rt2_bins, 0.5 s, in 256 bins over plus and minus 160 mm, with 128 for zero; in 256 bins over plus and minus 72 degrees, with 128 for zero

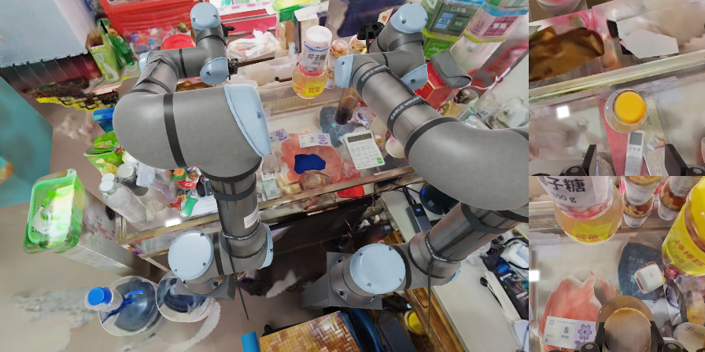R 628 -233 279, 33 10 -94, 27 -96 -1, 39. L 646 252 238, 31 3 -95, 10 -100 0, 62. Camera -147 47 994, 46 2 -89, 7 -100 1

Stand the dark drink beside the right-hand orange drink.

0 156 232 121 128 128 130 255 27 125 91 126 142 141 137
